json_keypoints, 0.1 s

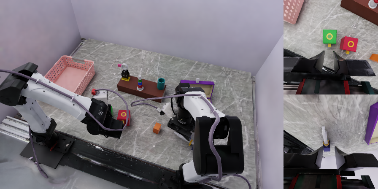R 202 -273 64, 3 -6 -100, 96 -27 4, 43. L 142 98 76, 69 29 -66, 40 -92 1, 33. Camera -211 -204 799, 59 21 -78, 33 -95 -1
{"right": {"points": [199.1, -265.5, 183.8, 172.2, -264.8, 62.7, 232.7, -281.7, 65.5]}, "left": {"points": [59.1, 63.2, 155.0, 152.6, 73.5, 76.0, 131.6, 122.2, 75.2]}}

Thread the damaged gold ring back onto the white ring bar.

{"right": {"points": [192.4, -267.6, 183.7, 159.0, -270.9, 64.3, 220.4, -286.6, 64.3]}, "left": {"points": [59.1, 63.2, 155.0, 152.7, 73.3, 76.0, 131.5, 122.5, 75.2]}}
